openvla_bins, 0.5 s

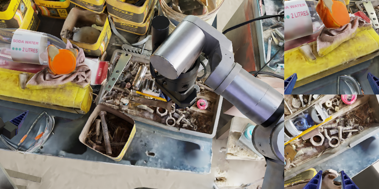R 87 24 828, 7 37 93, 71 64 -31, 29. L -365 24 817, 41 -46 78, 86 49 -16, 103. Camera 949, 0 -35 -94

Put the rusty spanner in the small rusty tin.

109 140 124 126 138 134 0 128 128 128 128 128 128 255
